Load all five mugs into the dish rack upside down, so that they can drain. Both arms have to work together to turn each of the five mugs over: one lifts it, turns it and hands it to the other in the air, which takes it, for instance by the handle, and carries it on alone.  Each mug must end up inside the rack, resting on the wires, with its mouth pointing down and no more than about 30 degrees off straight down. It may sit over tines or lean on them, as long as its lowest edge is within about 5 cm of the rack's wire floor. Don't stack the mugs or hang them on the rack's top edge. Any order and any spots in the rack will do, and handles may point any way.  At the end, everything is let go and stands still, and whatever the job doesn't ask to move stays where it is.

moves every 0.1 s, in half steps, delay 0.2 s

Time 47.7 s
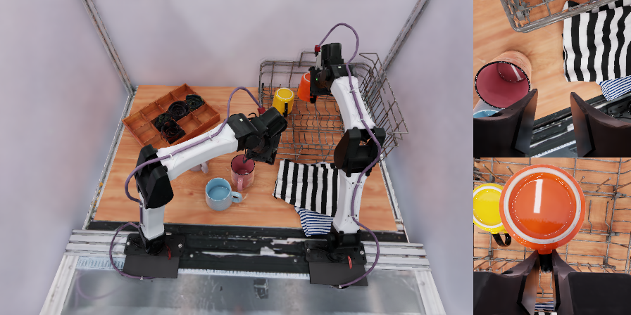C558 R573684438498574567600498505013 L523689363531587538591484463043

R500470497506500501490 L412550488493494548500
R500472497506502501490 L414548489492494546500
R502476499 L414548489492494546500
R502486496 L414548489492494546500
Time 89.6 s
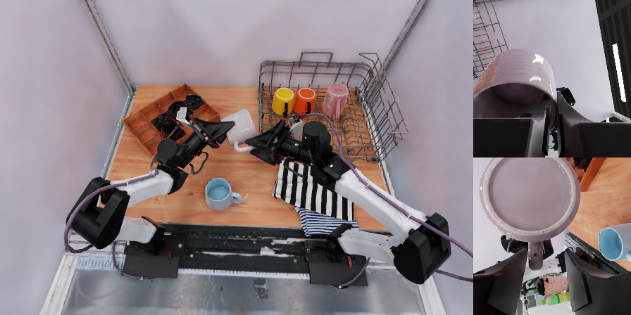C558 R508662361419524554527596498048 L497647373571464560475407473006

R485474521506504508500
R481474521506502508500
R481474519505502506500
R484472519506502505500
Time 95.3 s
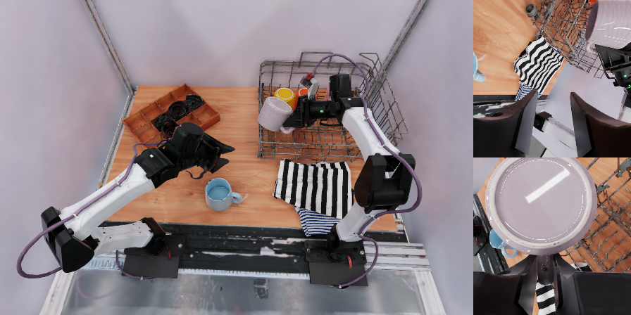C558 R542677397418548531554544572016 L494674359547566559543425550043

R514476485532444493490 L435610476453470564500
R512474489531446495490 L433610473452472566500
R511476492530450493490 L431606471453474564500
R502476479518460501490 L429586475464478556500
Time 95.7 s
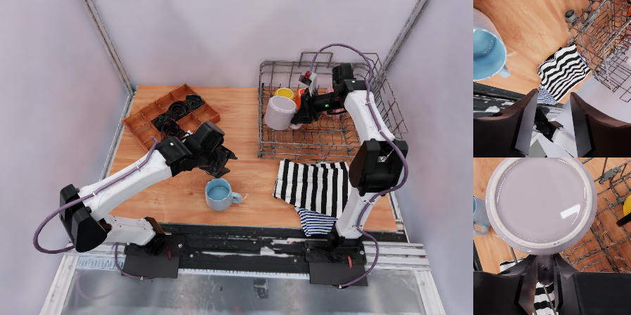C558 R549678402420555523541522588016 L495684356529584546552446566043

R496478471514466502490 L426576477469480553500
R489474468511470504490 L426566477472482550500
R485470473510472507490 L431562481474482549500
R481470477509474508490 L431562481476484548500
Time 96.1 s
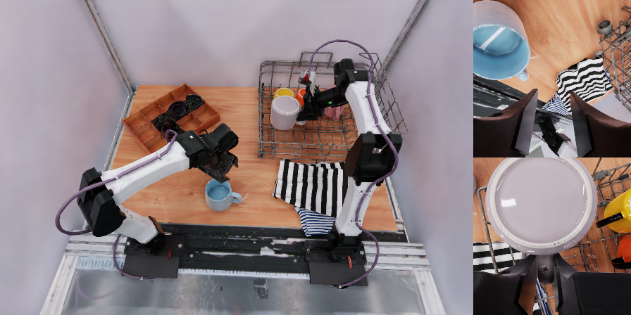C558 R553681405424562518529508595016 L494693354516593534554463575043

R479472475506476511490 L429556481477486547500
R477472472504480512490 L428548483478488544500
R476470471502480513490 L431544484479488543500
R474468472502482513490 L430544482478488544500
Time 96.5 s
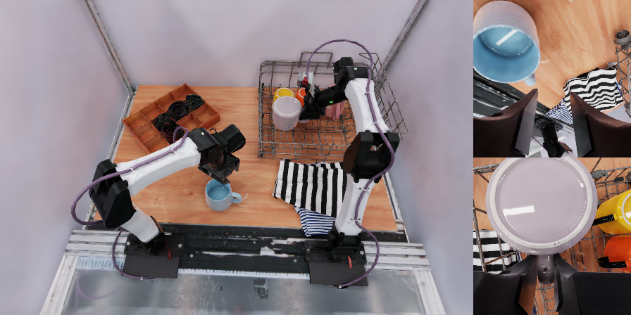C558 R555682407426566517520498598016 L494698354507596527555474580043

R471466471499484516490 L429540481481490541500
R470468470496486518490 L429536481483490537500
R468468467494488519490 L429530481486492535500
R467468465494490522490 L430526482488492534500
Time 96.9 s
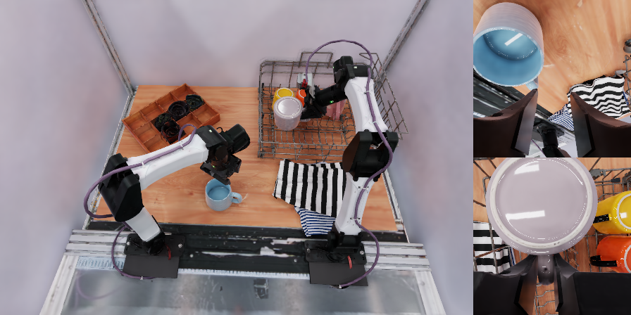C558 R556682408428568516515493599016 L494701354501597522554481582043

R465466463492492523490 L430526482488494534500
R464466465491492524490 L431526484487494532500
R464466465491494524490 L433524483488494531500
R465466469492494523490 L433524483488494531500
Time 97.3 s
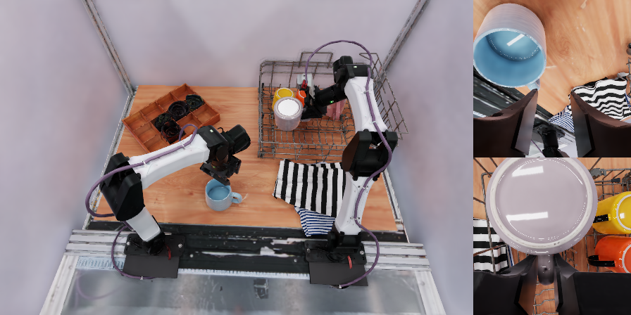C558 R556682408429569515514492599016 L494701354500598522554482582043

R467466475495494524490 L435520483490494530500
R470466483498496521490 L443516483490496527500
R474468489501496519490 L452512486493496520500
R479472495503498515490 L463508487493496515500
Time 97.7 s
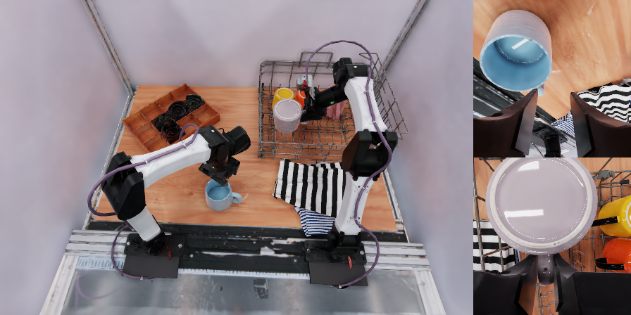C558 R555682405426566511513498599016 L490703353494598520555487583043

R486476498504498509490 L476506488494498509500
R492480499505500506490 L484506489495500506500
R497484500 L494504492
R500488500 L496504495
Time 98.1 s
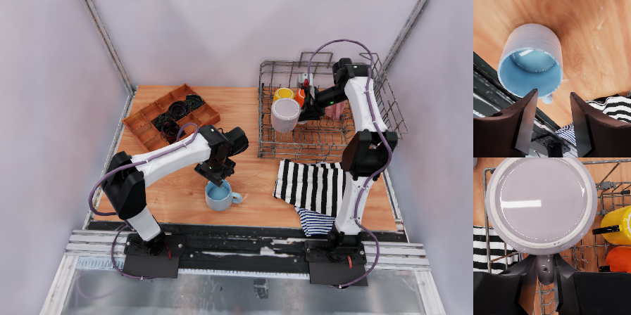C558 R553680404422562511512498599016 L486703352487598518554492584043

L500504497
R501506502 L502504499
R502510503
R502510503
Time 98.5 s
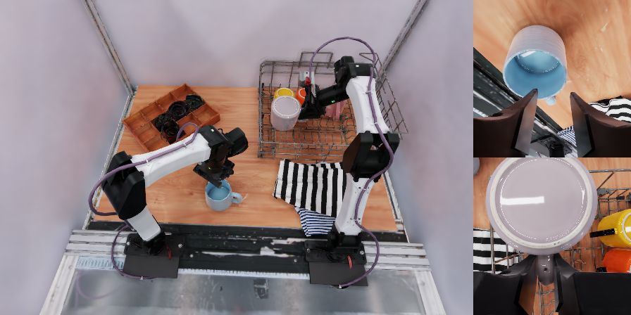C558 R552677404421561512512496599016 L486704351486598517554493584043

R502510503
R502510503
R502510503
R501510502
R502508503
R502508503
R501508502
R501508502
R501508502
R503508500
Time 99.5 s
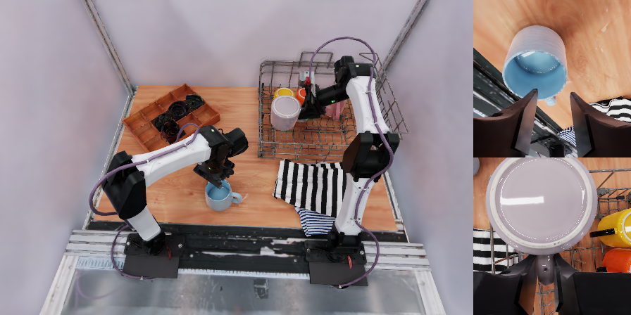C558 R552677404421560512513497599016 L486704352486598517554493584043

R503508500
R503534500 L502504503
R503556500498500497490 L504508509500498500500
R502580499498498494490 L506520518
R502574503505498494490 L508530524502498499500
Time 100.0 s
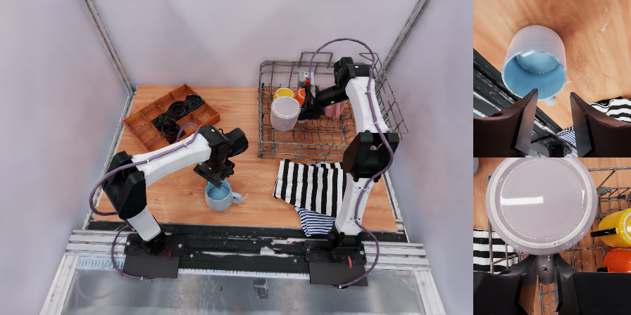C558 R552683403421561510512500599016 L486704352486598517554493584043

R504556509511498494490 L509530526
R504546512512498493490 L509536523
R504536512514498492490 L511538519503500498500
R503522510514498492490 L510532513
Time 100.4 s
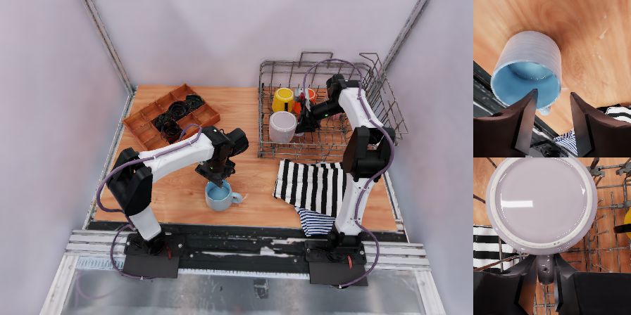C558 R553697402422562506513506599016 L486709355486598516552494585043

R502524506512498493490 L507526510
R500518507511498494490 L507520510
R499514506511498494490 L506516508
R499510506509498496490 L504512505
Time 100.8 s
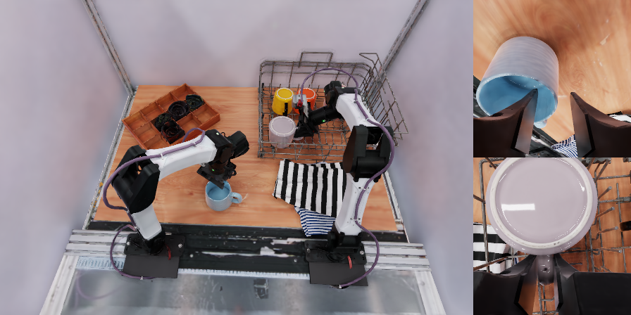C558 R553705403423563507513504599016 L487715356486598516552493585043

R499510506509498496490 L504508505
R499516506508498497490 L502504503
R501518504506498495490 L502504503
R501522502505498494490
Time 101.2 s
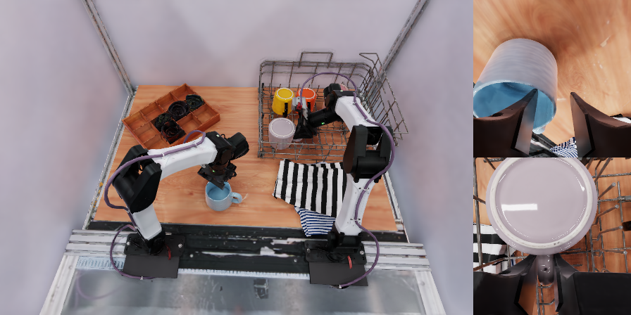C558 R553706403422562509513502599016 L487716356486598517552493585043

R504526499502498493490
R507528500501498492490
R507530500500498490490
R509532498499500488490
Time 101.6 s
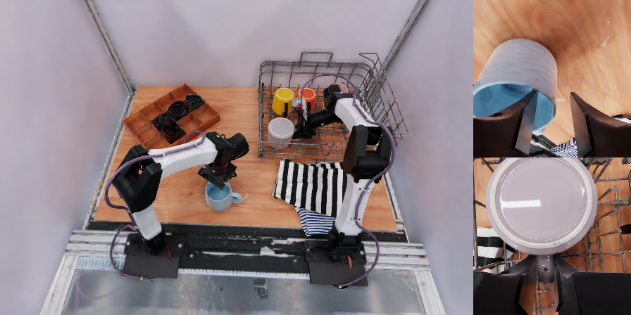C558 R552706404421561510512500599016 L487717356486598517552493585043

R508532497499500488490
R509532496499500488490
R511530494498500487524 L498500501501500502460
R512530496495500486524 L498500501501500502460
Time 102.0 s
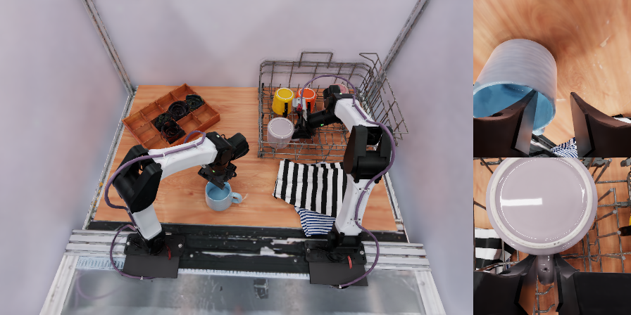C558 R552707404420559510512499599016 L487717356486598517552493585043

R512530496495500486522 L498500501501500502472
R511528494495500486500 L500498500500500500495
R511526494496500488500 L500498500500500500495
R508522494496500491500 L500498500500500500495
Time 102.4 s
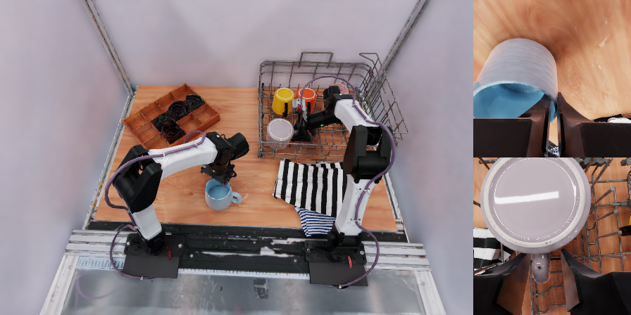C558 R552708404421561511512498599039 L487717357486598518553492585007

R506518495495500494500
R503512498
R500510497
R499508498
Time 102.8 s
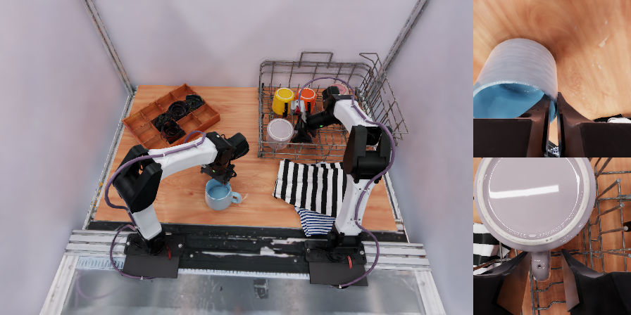C558 R553709404424564511512498599039 L487717357487598518553492585007

R499504498
hold
hold
hold
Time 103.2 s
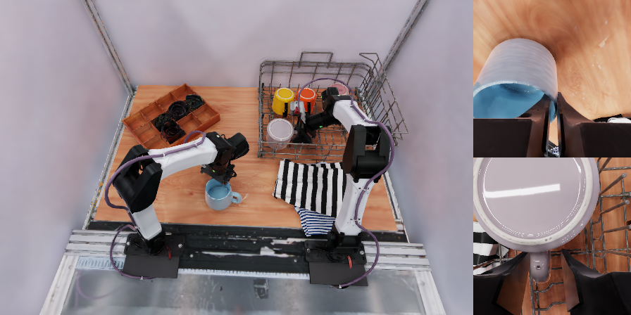C558 R553711404424565510512499599039 L487717357487598518553492585007

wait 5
R504488499 L496490495
R510478497498500497500 L492482493
R516438498 L485452483505502496495
R518398501 L478424477510504493495
R522370499499502498500 L475386469521510482495
R527360490493504500500 L476360471531514472495
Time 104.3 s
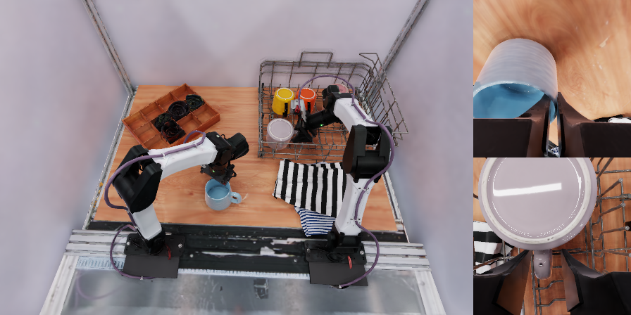C558 R553704404424565509511499599039 L486715356486598517553492585007

R528374477479514508500 L482350469538520467495
R525390467467520517500 L489352471539522469495
R511426447456526525500 L500372480537524470495
R494444438451530531500 L514384492539522469495
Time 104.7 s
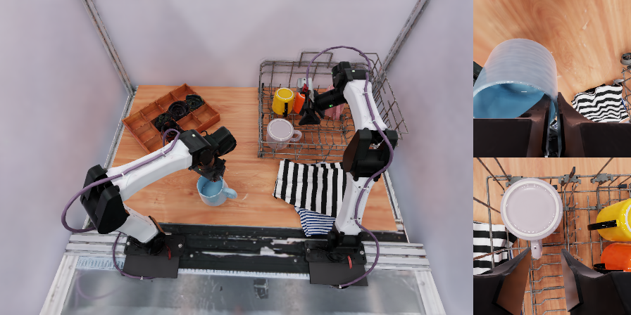C558 R556681407424564513514496599039 L482693351503594533555471578007

R488466447459524525500 L522408503533518473495
R480452443466526525500 L535412514538518467495
R475430436473530527500 L547410523543518461495
R470414425473534530500 L556404528552520452495
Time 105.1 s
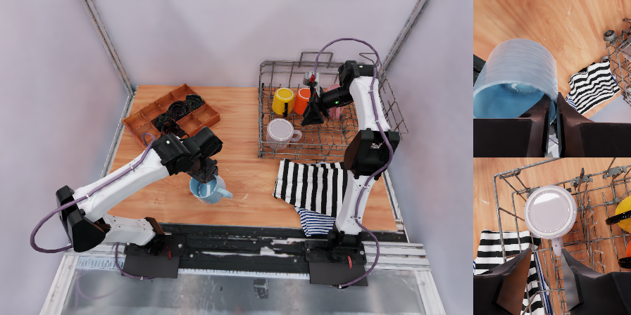C558 R555680400419559508524520595039 L481684348513590542559459570007

R467402428479536533500 L560402530555522447495
R465406436479536533500 L563404531555522447495
R464418437478536534500 L567400533557524446495
R462426441475536533500 L571392535557524443495
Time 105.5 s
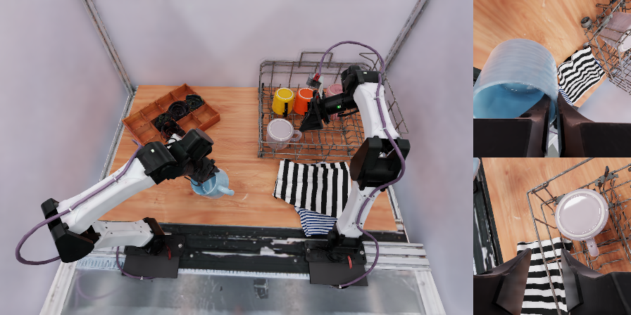C558 R551672387415551511535539585039 L483677349529579554558441556007

R462430441475536533500 L574384533559526439495
R461430444478536534500 L571374532561526435495
R458430444478534534500 L571366532562528432495
R458432444478532534500 L567360533565526430495
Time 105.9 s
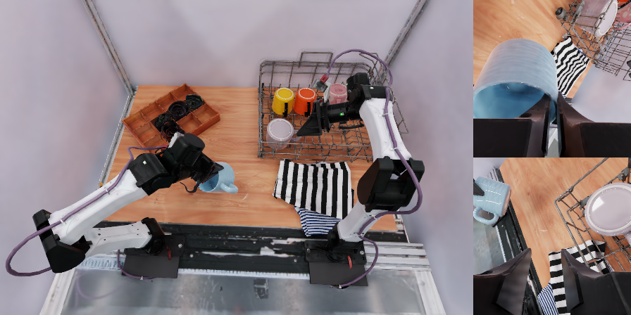C558 R547666376412543520543557570039 L488674350545565561555426539007

R469442468487524527500 L557364527555522440495
R472446469485524526500 L557356523558522437495
R480458487493516520510 L547360517548518444495
R476462471487520522510 L547356517554520438495
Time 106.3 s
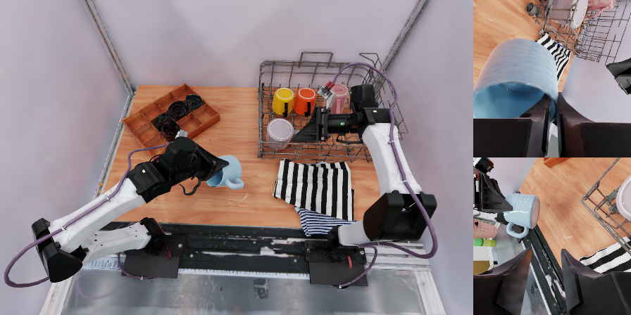C558 R542660368411535528545570556039 L492672353557550565547415524007

R472456459486524525507 L545350517558522434495
R477460465491520519500 L540356513555520440495
R477452462490524520500 L539346509560522436495
R488460491497520512500 L532346503554520442495
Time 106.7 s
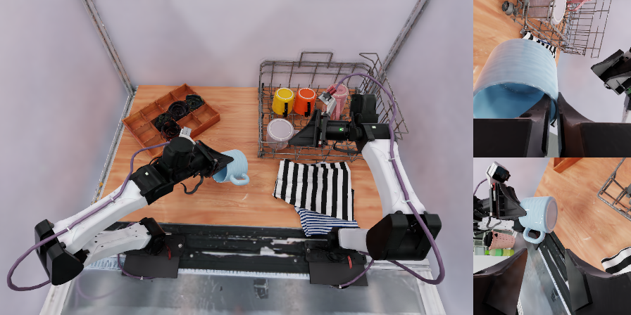C558 R538658359410530531541580543049 L495670356566537565538408514007

R494480502497518510500 L527354500549516449495
R490476493494522512500 L526354501554518445495
R479476478487528517500 L530352503560522440495
R473470463484530519500 L531352505565524437495
